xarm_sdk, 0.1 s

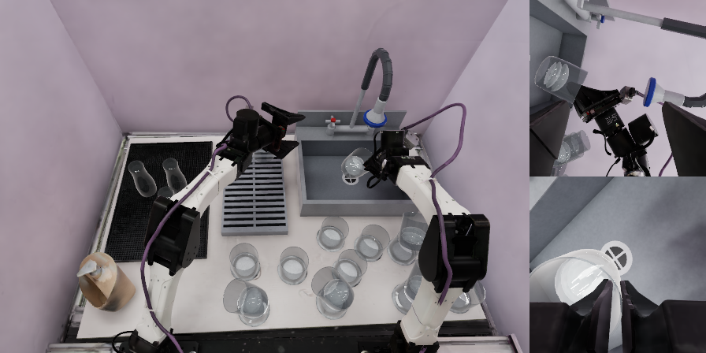R 517 -303 128, 68 -18 -71, -57 -74 -35, 6. L 554 -55 254, 67 -70 -24, 23 -11 97, 85. Camera -85 46 934, 57 -1 -82, 0 -100 1
right.set_servo_cartesian([516.6, -302.8, 127.8, -153.8, -37.4, -54.1])
right.set_gripper_position(62)
left.set_servo_cartesian([554.2, -54.6, 253.5, 104.2, 5.0, 45.1])
left.set_gripper_position(847)

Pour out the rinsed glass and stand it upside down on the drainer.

right.set_servo_cartesian([536.1, -301.0, 154.1, -146.6, -40.1, -59.3])
right.set_gripper_position(0)
left.set_servo_cartesian([549.1, -70.6, 246.4, 104.0, 14.0, 43.6])
left.set_gripper_position(850)
